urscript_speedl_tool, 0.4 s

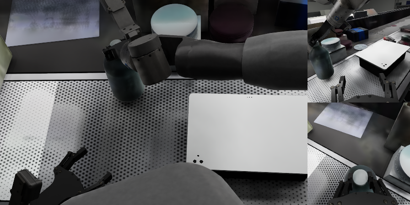R -157 741 622, -38 63 67, 87 0 49, 30. L -188 742 320, 71 9 70, 70 1 -71, 71. Camera 948, -8 85 52, 100 9 0

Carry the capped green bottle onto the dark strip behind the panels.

speedl(in_tool([0.119, 0.111, 0.183, 0.01, 0.01, 0.01]), a=5) # right
rq_move(187) # right
speedl(in_tool([0.001, 0.002, -0.001, 0.00, 0.00, 0.00]), a=5) # left
rq_move(0) # left
